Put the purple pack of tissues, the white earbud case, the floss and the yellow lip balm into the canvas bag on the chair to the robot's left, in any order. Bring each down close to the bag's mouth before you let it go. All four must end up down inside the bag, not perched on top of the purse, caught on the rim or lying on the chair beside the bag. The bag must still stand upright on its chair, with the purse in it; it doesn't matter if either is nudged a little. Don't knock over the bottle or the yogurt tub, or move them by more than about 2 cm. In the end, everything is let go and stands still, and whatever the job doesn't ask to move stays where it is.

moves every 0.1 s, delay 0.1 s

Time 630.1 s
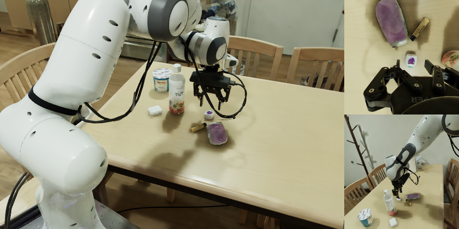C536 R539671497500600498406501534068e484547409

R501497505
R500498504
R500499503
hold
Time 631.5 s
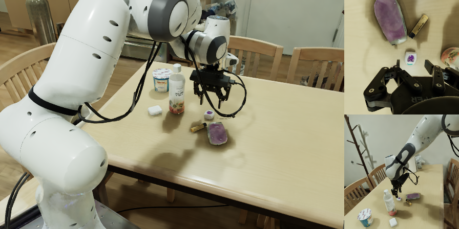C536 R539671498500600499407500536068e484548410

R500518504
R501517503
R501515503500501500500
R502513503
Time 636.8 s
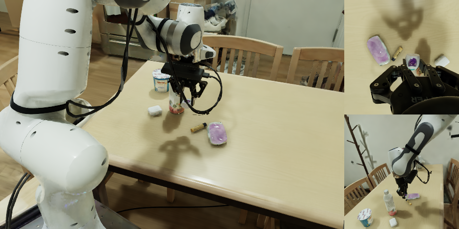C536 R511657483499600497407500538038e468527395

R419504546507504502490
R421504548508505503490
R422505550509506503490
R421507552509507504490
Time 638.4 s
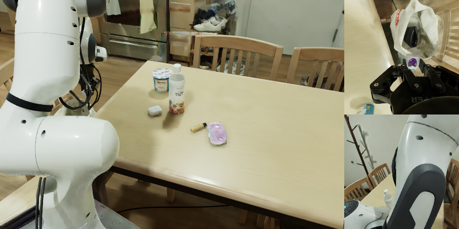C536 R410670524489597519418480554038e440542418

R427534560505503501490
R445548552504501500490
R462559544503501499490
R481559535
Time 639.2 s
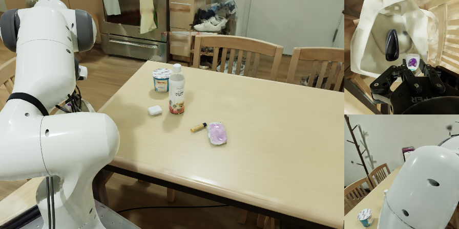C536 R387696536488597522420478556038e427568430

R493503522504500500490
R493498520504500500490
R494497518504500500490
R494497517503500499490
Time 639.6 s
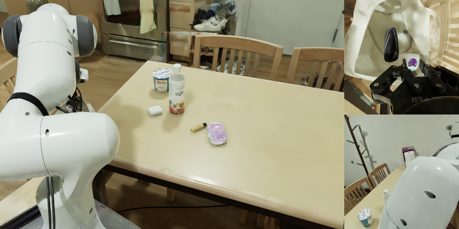C536 R387699537488597522420477556038e426572432

R494498516503500499490
R495498515
R497498512
R499497508
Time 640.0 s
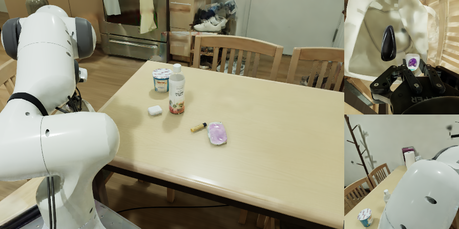C536 R386699540489596524420477556038e425573432

R501497505
R501498501
R501499499
R501499497
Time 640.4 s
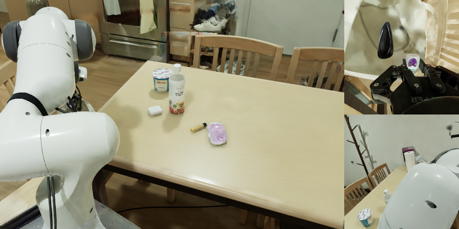C536 R385698542489596526420476555038e425575432

R501500497
R500500497
R500499498
R500499498
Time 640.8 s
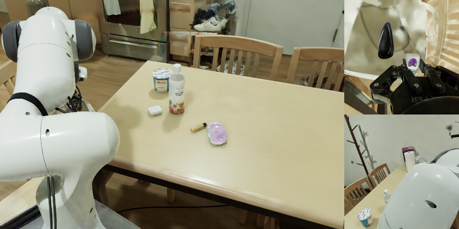C536 R386698542489596525420477556038e425575432

R500499498
R500499498
R500499498
R500499498500499501516
R500499498500499501516
R500499498500499501516
R500499498500499501511
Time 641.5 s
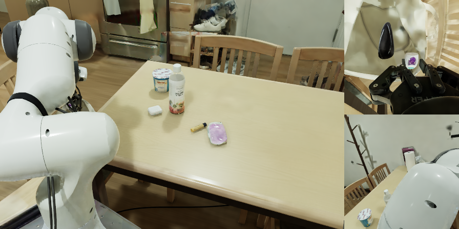C536 R386698542489596525420477556047e425575432

R500499498
R500499498
R501499499
R501499499
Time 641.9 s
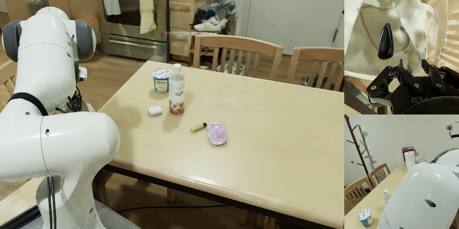C536 R385698542489596525420476556054e425575432

hold
hold
hold
hold
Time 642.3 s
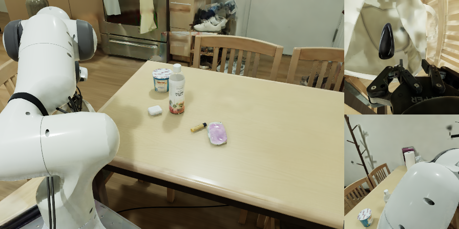C536 R386698541488596525420476555054e426575432

hold
hold
hold
hold
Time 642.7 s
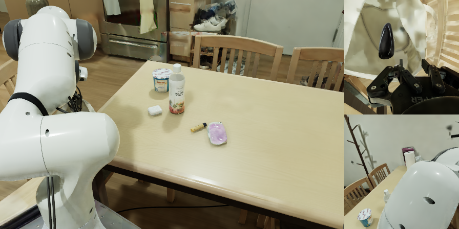C536 R385698541488596525420476555054e426574432

R500492500
R500483500
R502462500
R504444498
R520433489498505497500
R537428479495509495500
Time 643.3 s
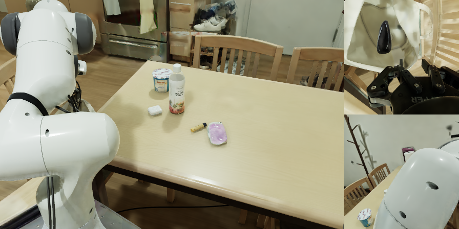C536 R386688543488595527420474554054e426568430

R559444466494513493519
R576460458494516492519
R585478452494517492517
R588489450494517493508
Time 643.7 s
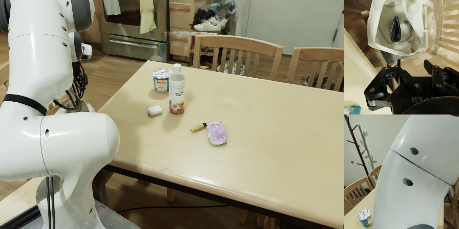C536 R401671538496597526424481562069e430552423

R587492451495517493500
R585491455496517493500
R583489458498517493500
R581488460499517493500
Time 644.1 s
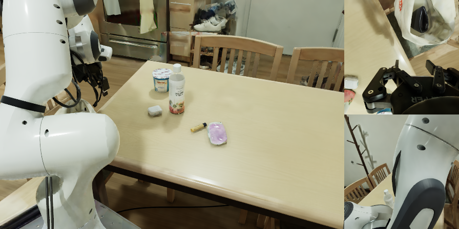C536 R429670524507598519432491573073e435541416

R579487462499516493500
R578487464499516493500
R573489469499515494500
R569491475500515494500
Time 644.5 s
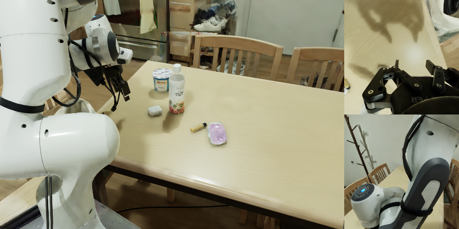C536 R454668512517598514443498582073e439534411

R560495484501511496500
R554499491501507497500
R544504499502504498500
R538506505
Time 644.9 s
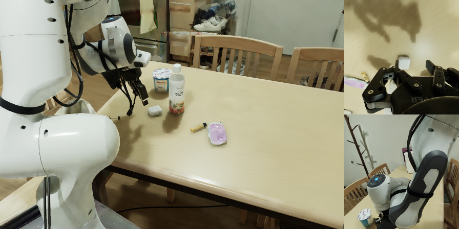C536 R473668504522597511452501588073e443532408

R529507510
R523508514
R514507516
R508505516
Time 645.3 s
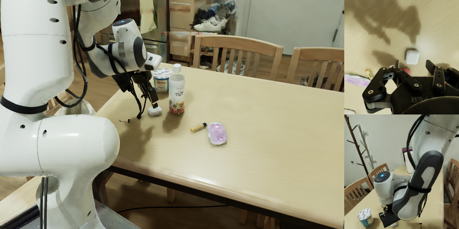C536 R482670502522597511453501588073e446532408

R504503517
R503502518
R503501518
R503501518
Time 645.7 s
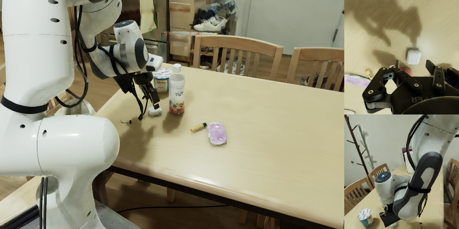C536 R482670502522597511453501588073e447533409

R502501516
R502502513
R501502509
R500501504
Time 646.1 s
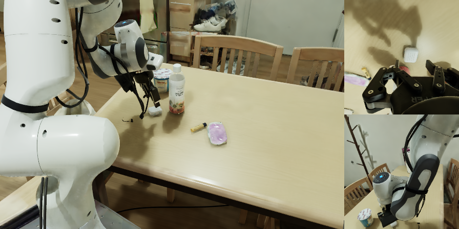C536 R483670505523597512452500588073e447534411

hold
R499499499
R499498498
R499498497
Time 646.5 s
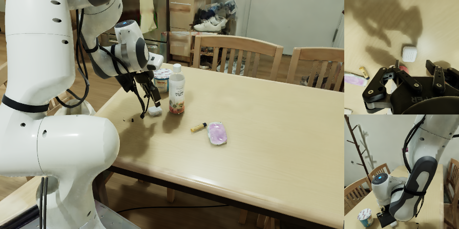C536 R483671507523596512452500588073e446535412

R499498497
R499498497
R499498497
R499498497
R499498497
R499498497
R500506497499502501500
R500513498499503500500
R501514498
R501519499
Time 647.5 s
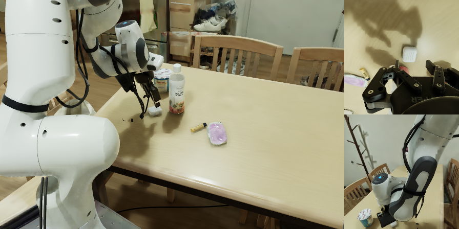C536 R483672506523597512453500588073e446535412

R502520500500503500500
R502520502501503500500
R502519505501503500500
R503517506502503500500
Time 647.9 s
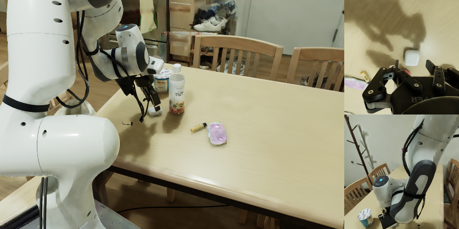C536 R483675505522597510454502589073e446537413

R503516508502503499500
R503516509502502499500
R504516509502502499500
R504514509502502499500
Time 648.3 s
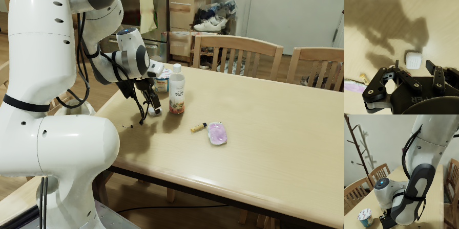C536 R483678504522597509454502589073e446538415

R504511509502502499500
R503509510503502499500
R503507510503502499500
R503507509502502499500
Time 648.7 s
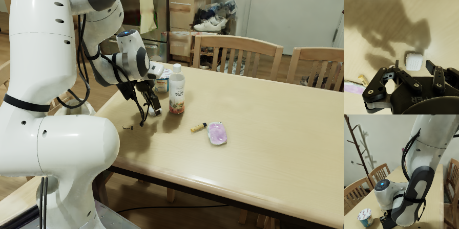C536 R483680504522597510454502589073e446539416

R503507508502502499500
R503506507502502499460
R503505505501501500460
R503503503501501500460
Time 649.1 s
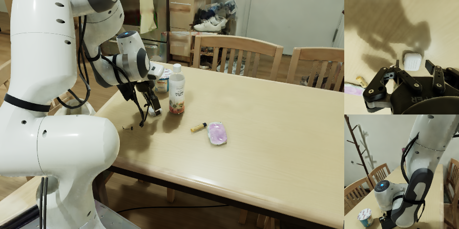C536 R483681506523597511456500590066e446540417

R503500501500500500460
R502498500500500500460
R500498499500500500460
R499498499500500500460
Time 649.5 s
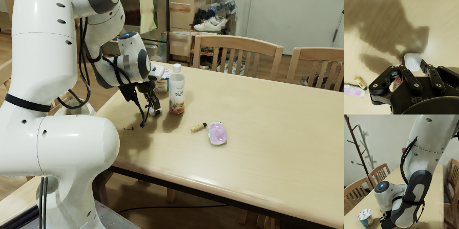C536 R484682507523597511456500590044e446541418

R499498499500500500460
R499498499
R499498499
R499498499
R499498499
R499498499
R499498499
R499498499
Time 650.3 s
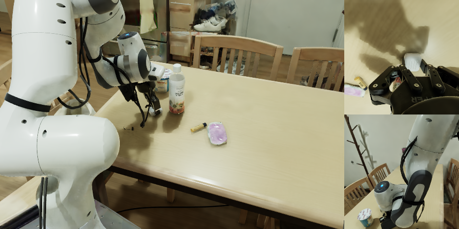C536 R484681507523597511456500590044e447541418

R499498499
R499498499
R499499498
R499499498
R500500498
R500500497
R500500497
R500500497
R500500497
R500500498
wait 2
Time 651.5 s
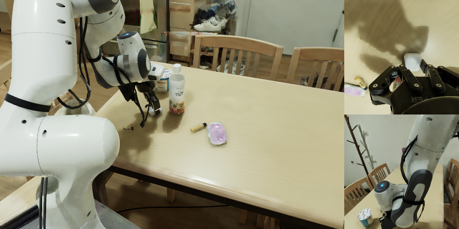C536 R484681507523597511456500590044e446541417

R496493499
R492486498
R477472499
R464460499
R442460506499499500490
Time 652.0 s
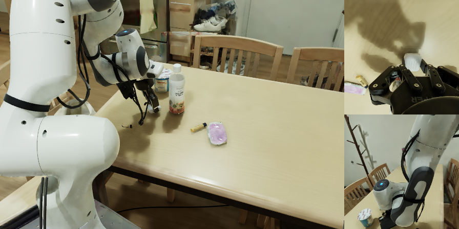C536 R482677507523597512456499590044e445539415

R427465513499498501490
R419481520500492503490
R416496527501488505490
R419506533502485506490
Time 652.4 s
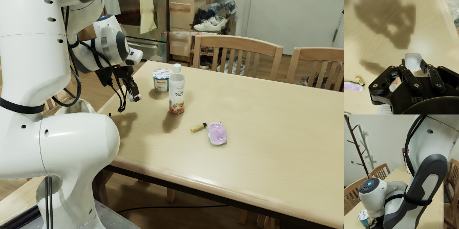C536 R460667510520597514452498587044e440533410

R421511538503484507490
R421515543503482508490
R419518547503481509490
R418520549504481510490
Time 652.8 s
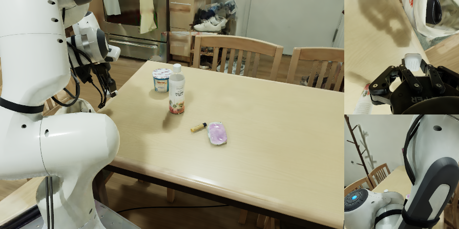C536 R435666517511598518439492579044e436535411

R417520551504481510490
R417521551504480510490
R417521551504480510490
R421532549504484509490
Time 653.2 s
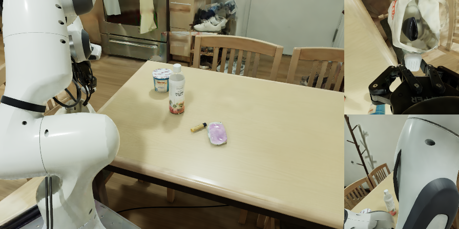C536 R410668527499597523426484566044e433542417

R426543547503487508490
R445559539501492506490
R460571532501495504490
R476571524500497502490
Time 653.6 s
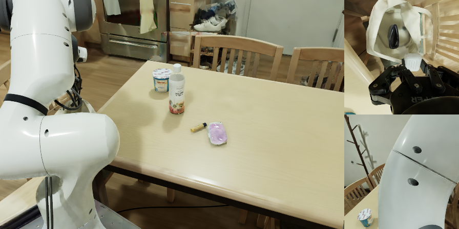C536 R391676536491597524420478556044e430554424

R486566520
R492552517
R495541516502498501490
R496528514502498501490
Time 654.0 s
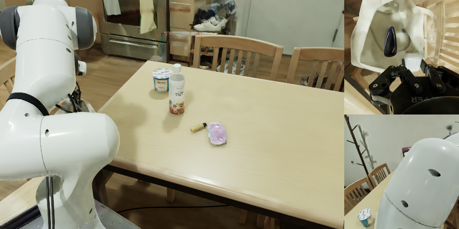C536 R387691538489597523420478556044e427566430

R496519512
R496514511
R496512509
R496512508
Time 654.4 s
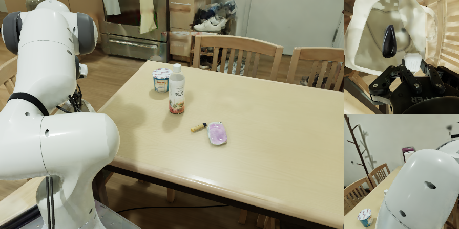C536 R387694539489597524420477556044e427570431

R497513506
R497513505
R498510504
R498505504
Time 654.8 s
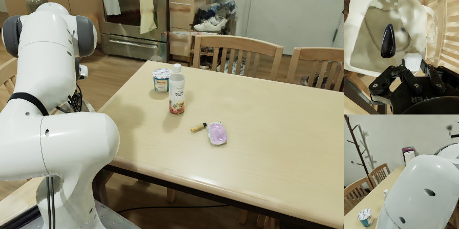C536 R386696540488596524419477554044e426572432

R499501503
R500498501
R501497500
R502497498
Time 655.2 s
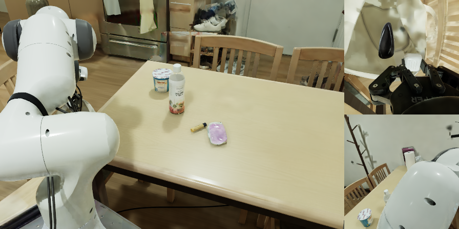C536 R386698542488596525419476554044e425574432

R502498497
R501499497
R501499497
R501499497
R501499497
R501499497
R501499497500500500516
R501499497500500500516
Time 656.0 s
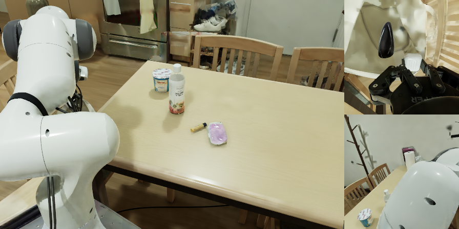C536 R386698542488596525419476554044e425574432

R501499497500500500516
R501498497500500500511
R501498497
R501498498
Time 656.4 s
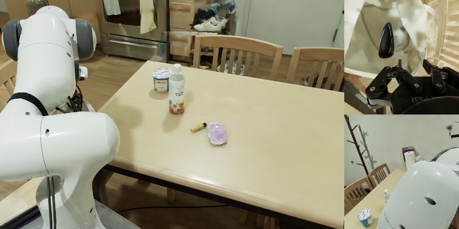C536 R386697541488596525419476554060e425574432

hold
hold
hold
hold
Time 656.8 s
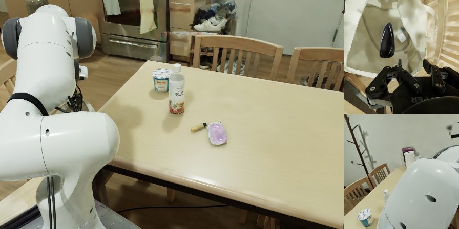C536 R386697541488596525419476554060e425573432

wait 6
R499492501
R499484501
R501464500
R503447497
R519436485
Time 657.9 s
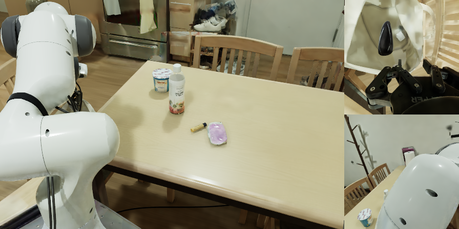C536 R386692543488596527419475553060e426570431

R534431473497500499500
R554446458496500499500
R569463446496500499500
R577480439496499500484
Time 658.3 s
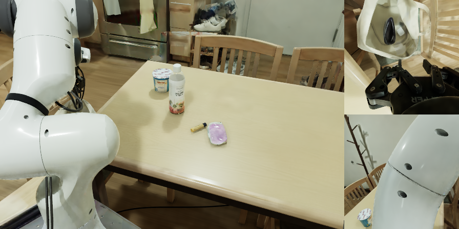C536 R395674540489595528420475554060e431555425

R578490437497499500484
R577493438498499501486
R575492441
R573490444
